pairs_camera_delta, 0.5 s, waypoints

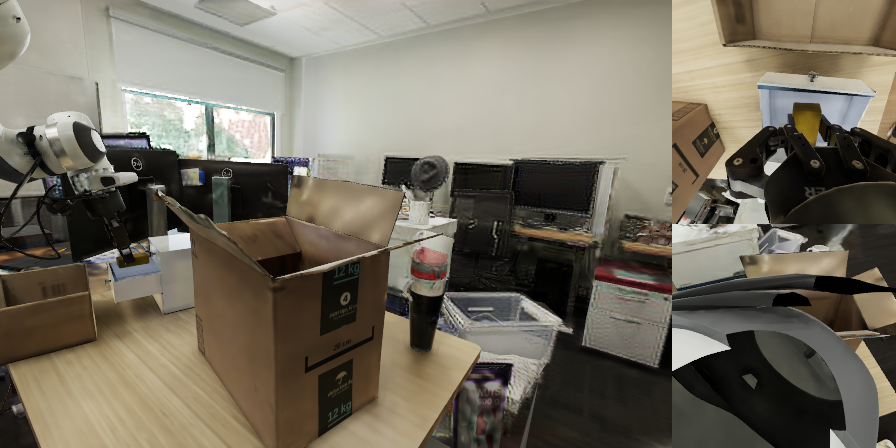R -516 84 806, 25 94 23, -63 -3 78, 37. Camera 406, 4 -98 -21

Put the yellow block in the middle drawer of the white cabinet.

position x=-2 y=+54 z=+21 rotation rx=+0.0 ry=+0.4 rz=+0.8 grip=-37
